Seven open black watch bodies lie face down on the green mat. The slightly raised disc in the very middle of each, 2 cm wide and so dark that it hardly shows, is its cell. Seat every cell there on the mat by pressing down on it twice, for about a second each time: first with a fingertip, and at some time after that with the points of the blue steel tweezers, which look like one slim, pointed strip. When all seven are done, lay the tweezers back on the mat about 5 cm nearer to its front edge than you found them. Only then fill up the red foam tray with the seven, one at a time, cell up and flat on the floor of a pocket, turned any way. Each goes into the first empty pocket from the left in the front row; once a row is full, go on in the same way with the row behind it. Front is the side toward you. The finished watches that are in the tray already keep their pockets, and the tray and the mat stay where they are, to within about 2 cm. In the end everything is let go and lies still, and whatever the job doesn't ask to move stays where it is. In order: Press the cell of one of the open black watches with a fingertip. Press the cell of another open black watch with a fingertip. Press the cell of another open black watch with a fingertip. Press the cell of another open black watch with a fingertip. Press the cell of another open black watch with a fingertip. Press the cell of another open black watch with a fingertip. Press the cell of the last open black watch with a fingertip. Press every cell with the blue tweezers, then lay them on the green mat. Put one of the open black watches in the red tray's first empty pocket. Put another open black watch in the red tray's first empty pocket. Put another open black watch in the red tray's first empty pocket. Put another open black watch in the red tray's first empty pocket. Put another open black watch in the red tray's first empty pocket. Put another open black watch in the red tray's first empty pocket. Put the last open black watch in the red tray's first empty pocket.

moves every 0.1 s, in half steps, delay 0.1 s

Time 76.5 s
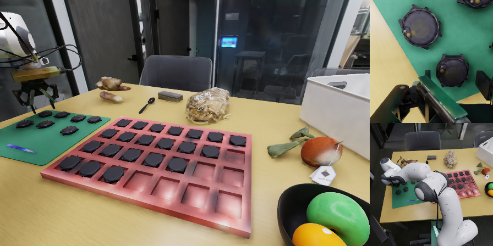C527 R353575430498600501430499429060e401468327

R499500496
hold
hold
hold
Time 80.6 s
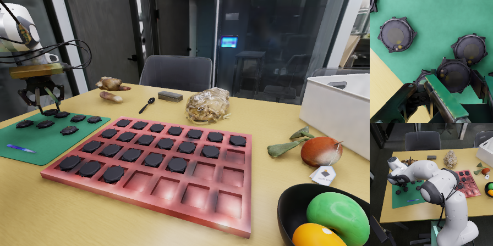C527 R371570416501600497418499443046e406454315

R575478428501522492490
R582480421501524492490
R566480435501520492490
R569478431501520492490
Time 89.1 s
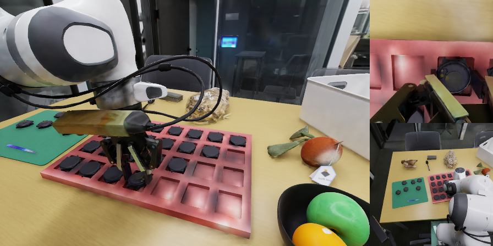C527 R473574328507599487406511532046e413432267

R492520499526498516490
R492520499519498511490
R492522499511498506490
R492522501507498505490
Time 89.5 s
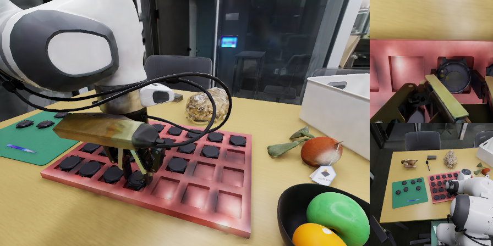C527 R473574328501600497406502533046e412432264

R492522501505498505490
R492522501505500505490
R492522501
R492522501
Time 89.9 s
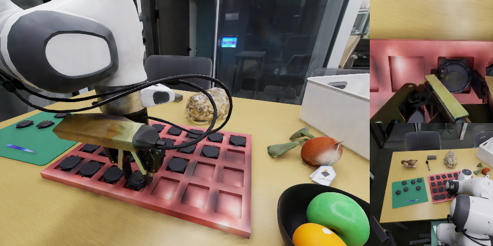C527 R473574328501600498406502533046e412432264

R492522501
R492498501
R492476501
R492478499496498497490
R492482497487498492490
R495492493478498487490
R497500495474500484490
R498502498479502489490
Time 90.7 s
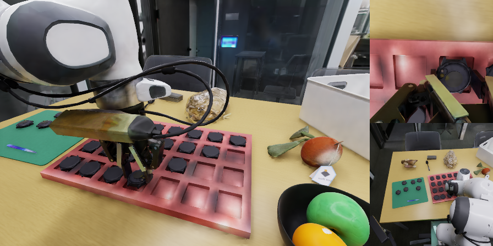C527 R473572328506600493405508532046e411432263

R502502498486502496490
R504502499492502499490
R506502499494502501490
R504510499
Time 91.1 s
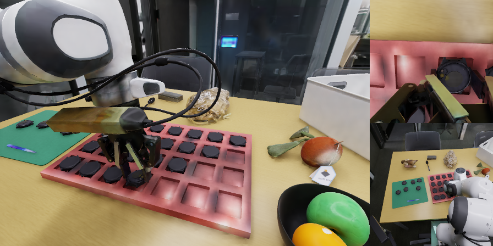C527 R473572328510599488406513531046e411432264

R500518500
R500520500
R500520502
R501514504
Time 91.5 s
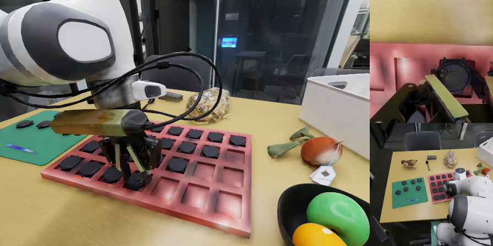C527 R473573327509599486406513532046e412432266

R501508506
R499508510
R496508514
R493508519
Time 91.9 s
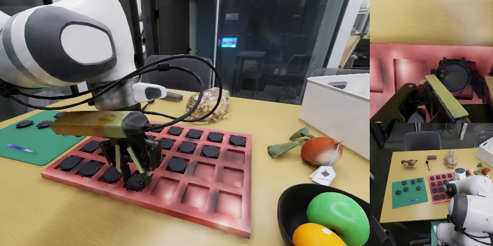C527 R473574327509598485406514532046e412432266

R491508523
R491508521
R490510517509500505490
R490512517516500512490
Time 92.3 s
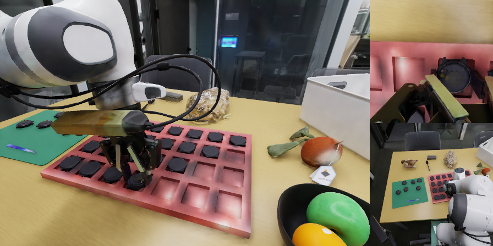C527 R472574328509598485406514532046e413432267

R490514511524500516490
R493518507530498518490
R494518499526498516490
R494520499521498511490
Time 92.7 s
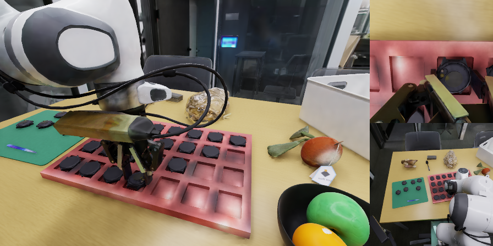C527 R472574328503600492406505533046e413432266

R494520499513498506490
R492522499510498503490
R492522499508498501490
R492522499508498501490
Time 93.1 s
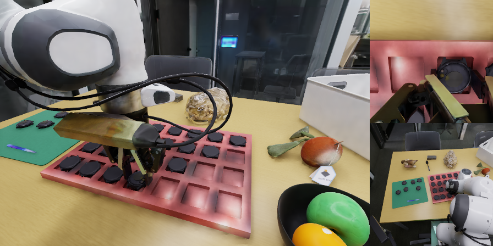C527 R473574328500600496406502533046e412432265

R492522499508498503490
R492522499508498503490
R492522499508498503490
R492522499508498503490
